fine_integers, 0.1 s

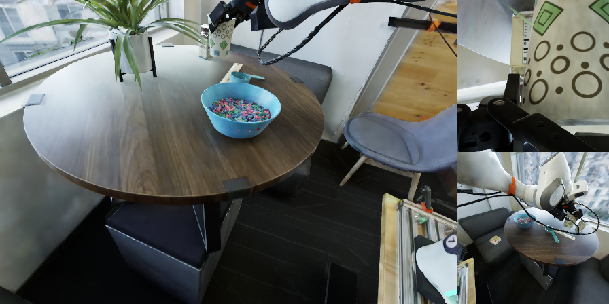R 821 -135 129, 68 -18 -71, 25 97 0, 83. Camera 419 516 303, 33 -67 -67, -85 -52 10
82109,-13508,12851,3035,23475,-1262,8308

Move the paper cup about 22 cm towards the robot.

81703,-13411,12929,3036,23497,-1257,8310
